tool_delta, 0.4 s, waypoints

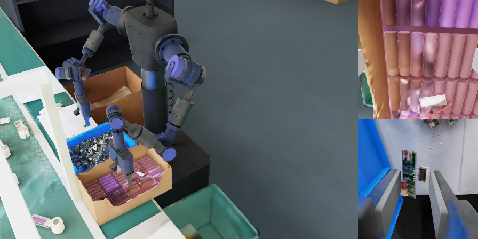R -507 1204 1466, 4 100 -7, -45 8 89, 24. L -253 1188 1063, 0 100 -3, -61 3 80, 90. Camera 1324, 0 63 78, 100 0 0

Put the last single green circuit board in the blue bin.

R508429445514493530495 L501502500
